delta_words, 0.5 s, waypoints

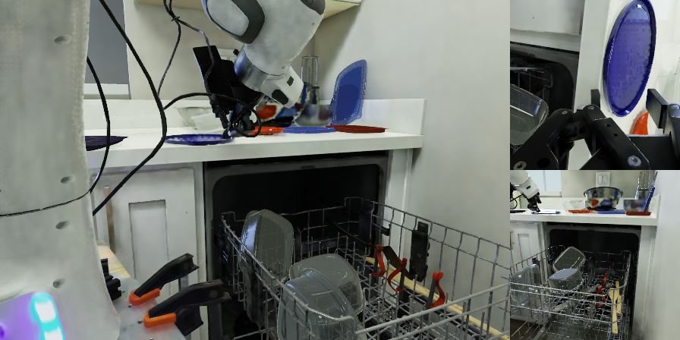R -69 44 723, -41 58 70, -32 -81 49, 49. Camera 93, 0 20 98, 100 0 0

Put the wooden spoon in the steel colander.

R left 6 up 11 near 21 tipnear 2 tipleft 1 open 1
